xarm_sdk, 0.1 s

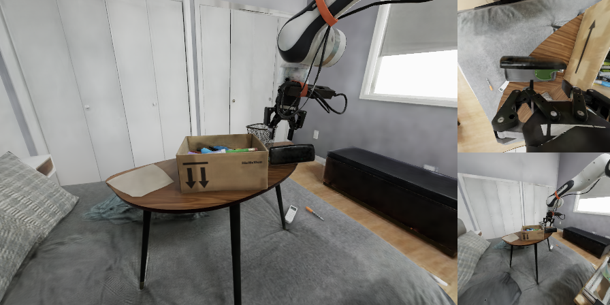R 606 61 90, 7 12 -99, 29 95 14, 66. Camera 121 552 261, 82 -48 -31, -52 -86 -3
arm.set_servo_cartesian([606.1, 61.0, 90.4, 172.2, 1.7, 162.9])
arm.set_gripper_position(636)

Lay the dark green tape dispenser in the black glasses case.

arm.set_servo_cartesian([610.9, 58.8, 84.6, 170.8, -3.9, 153.4])
arm.set_gripper_position(630)
